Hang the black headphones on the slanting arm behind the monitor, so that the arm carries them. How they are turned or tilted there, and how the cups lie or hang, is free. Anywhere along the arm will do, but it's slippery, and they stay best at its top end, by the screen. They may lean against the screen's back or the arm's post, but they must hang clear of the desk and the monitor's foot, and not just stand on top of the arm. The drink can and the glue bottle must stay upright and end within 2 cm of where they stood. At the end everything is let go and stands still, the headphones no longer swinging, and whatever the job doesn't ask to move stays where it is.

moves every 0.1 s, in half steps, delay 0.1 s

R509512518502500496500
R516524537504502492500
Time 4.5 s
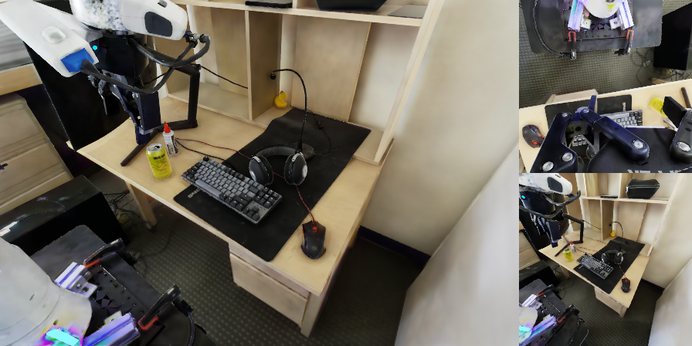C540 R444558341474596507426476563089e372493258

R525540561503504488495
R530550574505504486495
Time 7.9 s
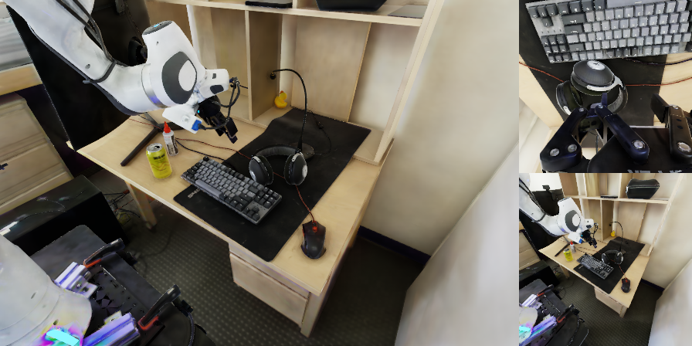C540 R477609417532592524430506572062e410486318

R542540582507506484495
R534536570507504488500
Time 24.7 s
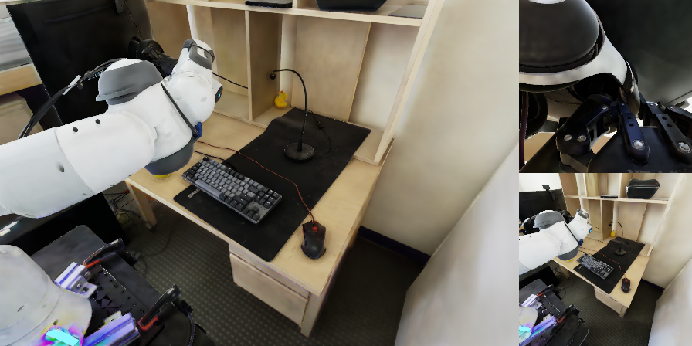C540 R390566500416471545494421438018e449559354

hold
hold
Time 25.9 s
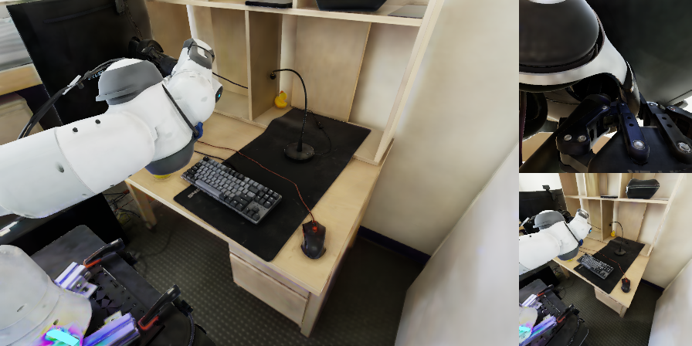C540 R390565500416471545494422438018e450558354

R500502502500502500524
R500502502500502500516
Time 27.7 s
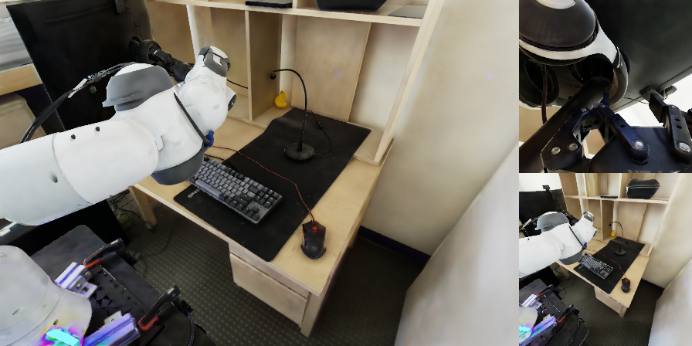C540 R405568494418469548494421439063e456558346

R516480461502492494522
R510482465502492494513
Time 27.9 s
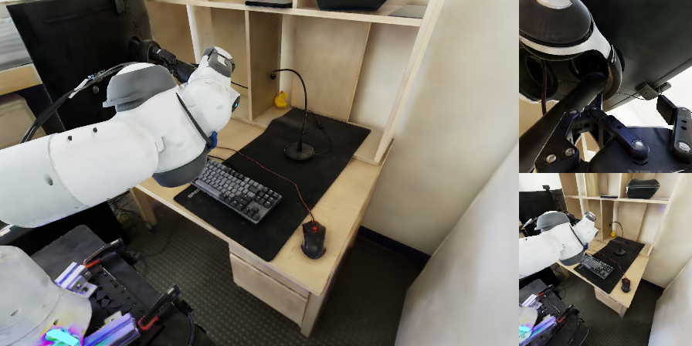C540 R408567492418469548494421439080e458557344

R506484470500492494505
R505486474500492496500
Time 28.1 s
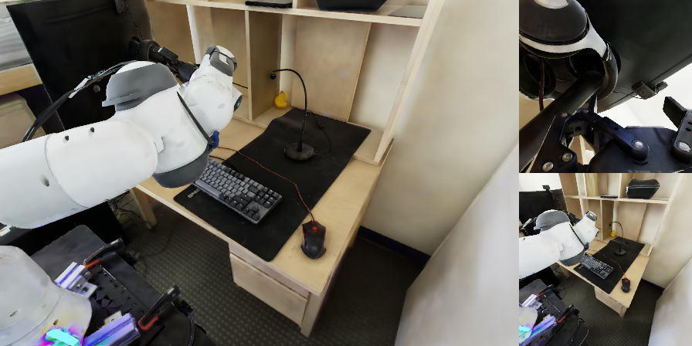C540 R409566490418469548494422438089e459556343

R505486474500494496500
R507486476500494496500
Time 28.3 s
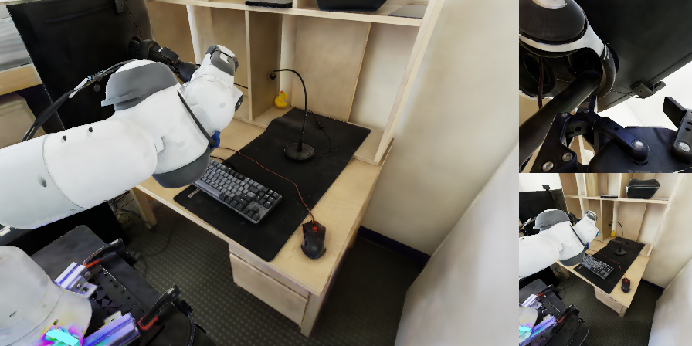C540 R410566489418469548493422438089e460555342

R507486474500494496500
R505486478500492496500
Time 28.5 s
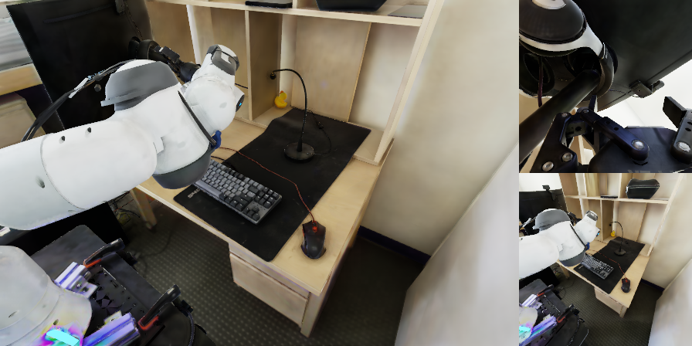C540 R411565488418469548493422438089e461555341

R499488480500492496500
R495490484500492496500
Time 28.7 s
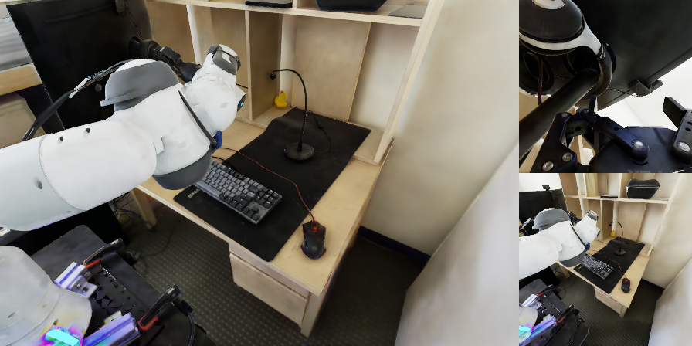C540 R412565487418469548493422438089e461555340

R493492486498492496500
R491492488498492496500
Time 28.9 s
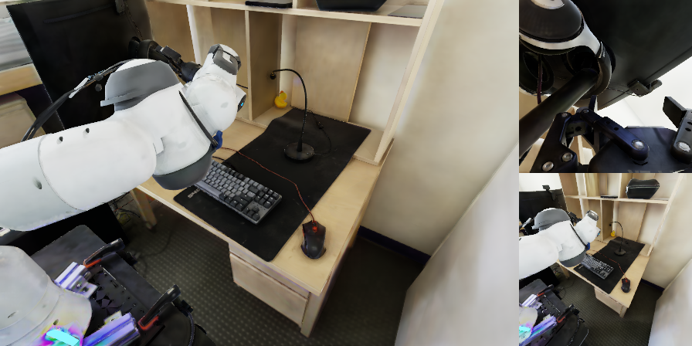C540 R412565487418469548493422438089e461554340

R493492488500492496500
R495492490498494498500
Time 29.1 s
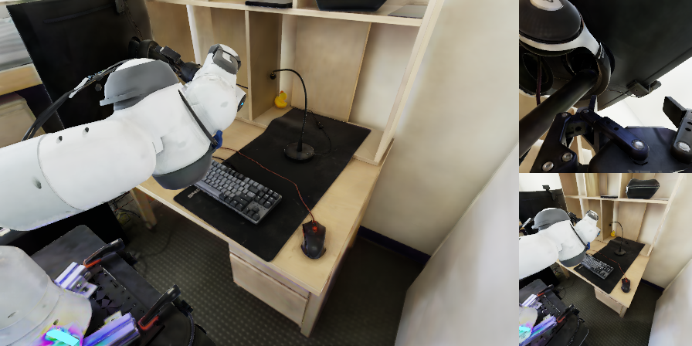C540 R412565486417470547494422438089e461554340

R498494496
R498496500
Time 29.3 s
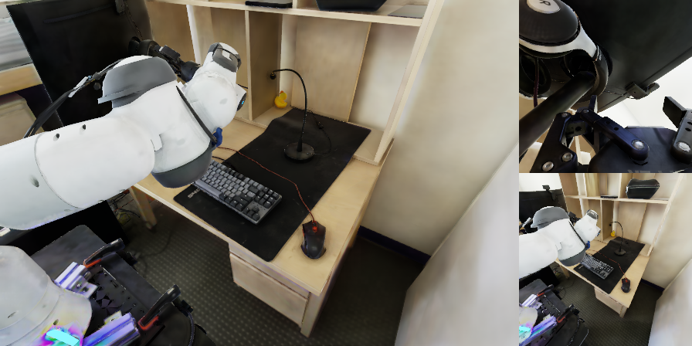C540 R412564485416470546494422438089e461553340

hold
hold
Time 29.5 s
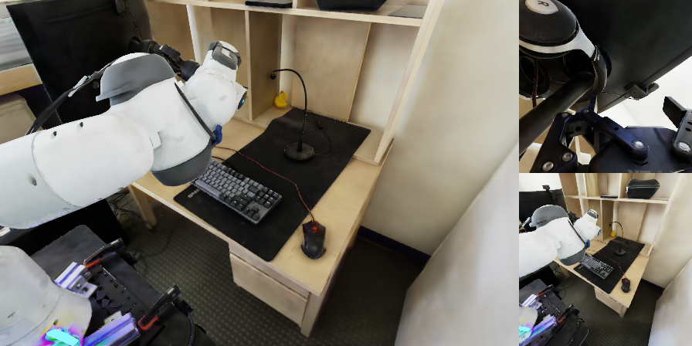C540 R412563485416471545494421438089e461552339

R498502502
hold
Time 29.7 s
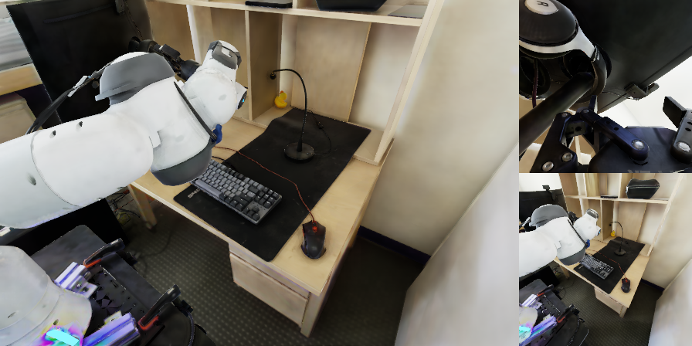C540 R412564485416471545494421439089e461552339

hold
hold
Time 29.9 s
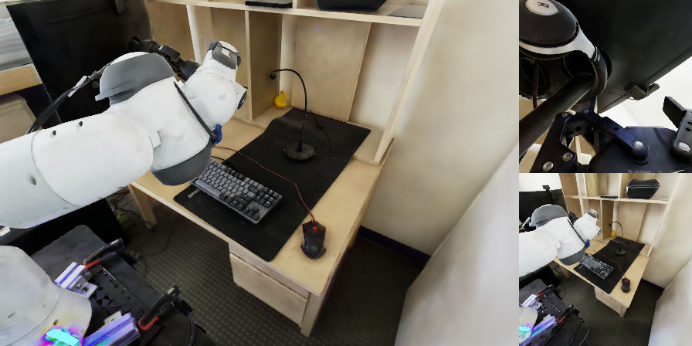C540 R411564485416471545494421439089e461552340

hold
hold
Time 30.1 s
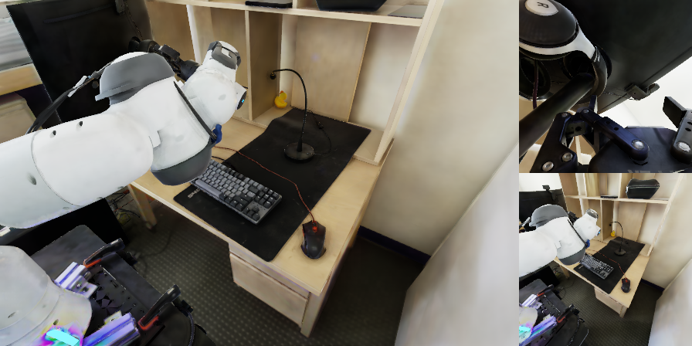C540 R411564485416471545494421439089e461552340

hold
hold
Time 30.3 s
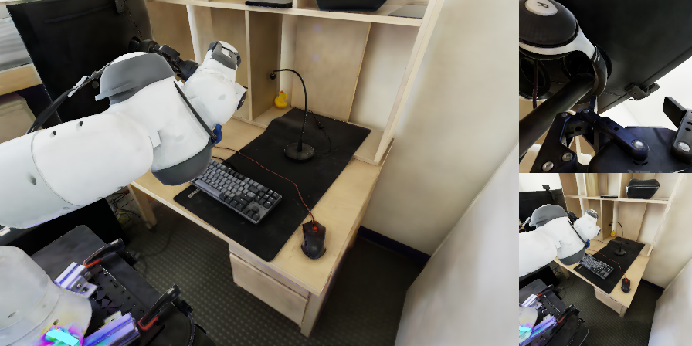C540 R411564485416471545494421439089e461552340

hold
hold
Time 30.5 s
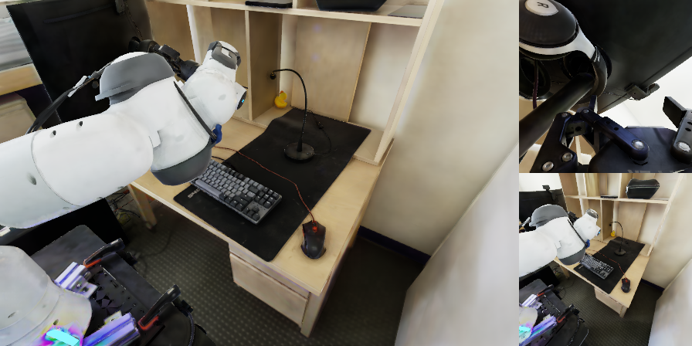C540 R411564485416471545494421439089e461552340

hold
hold
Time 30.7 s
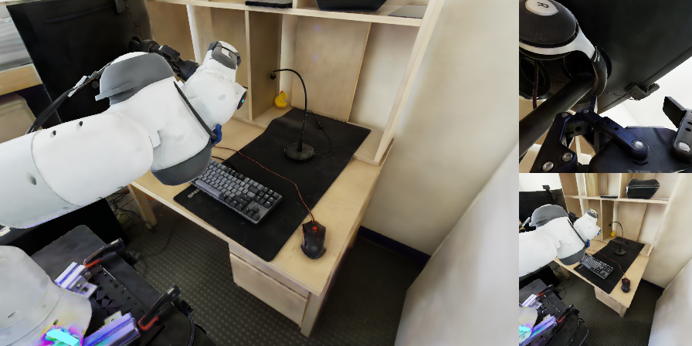C540 R411564485416471545494421439089e461552340

hold
hold
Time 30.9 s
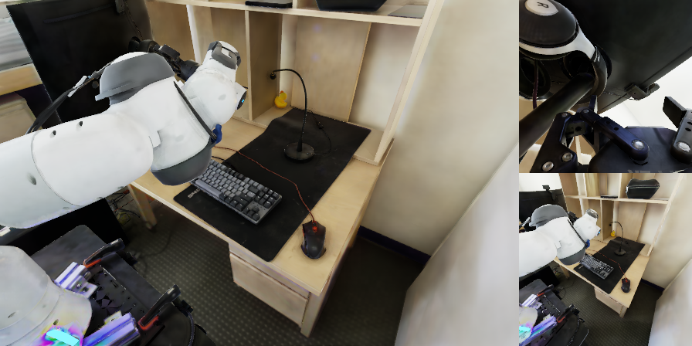C540 R411564485416471545494421439089e461552340

done
